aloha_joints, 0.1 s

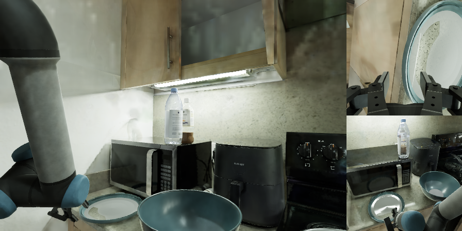R joints -154 -69 137 -191 -105 -67, 427 287 54, 58 -1 -81, 81 -1 58, 42. Camera -25 -314 368, 89 45 5, 45 -89 1
[-2.683, -1.200, 2.395, -3.334, -1.841, -1.176, 0.50]

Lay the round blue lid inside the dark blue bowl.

[-2.699, -1.158, 2.384, -3.369, -1.833, -1.189, 0.50]
